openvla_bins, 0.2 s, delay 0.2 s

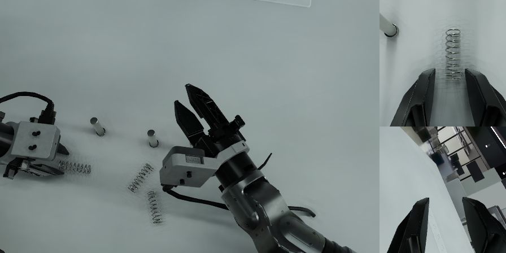R -5 -36 581, -54 -79 28, 41 -54 -73, 34. L -211 58 706, 57 35 74, -15 93 -32, 29. Camera 705, 0 -32 -95

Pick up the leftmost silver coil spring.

128 128 128 128 128 128 103 128 128 129 129 129 129 0
